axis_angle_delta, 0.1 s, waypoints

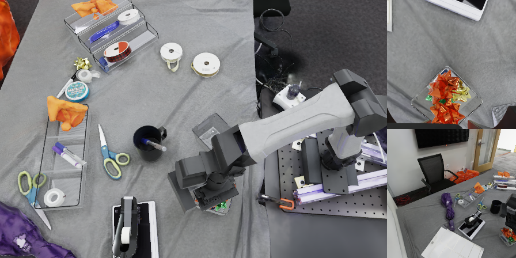R 334 113 122, 15 6 -99, 51 -86 2, 56. Camera 393 339 886, 3 -45 -89, -100 -7 1

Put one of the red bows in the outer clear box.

position: -0.3 0.0 -2.0; rotation: -0.17 0.98 -0.06 1.0; gripper: 5.6
